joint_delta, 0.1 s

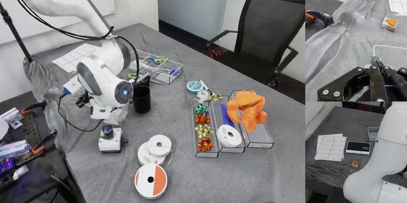R joints -3 37 -26 -127 52 96 -3, 359 -24 84, -21 84 -49, 95 30 12, 3. Camera 266 -727 611, 39 62 -68, 82 -58 -6

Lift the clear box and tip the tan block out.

R501499500496501503499497
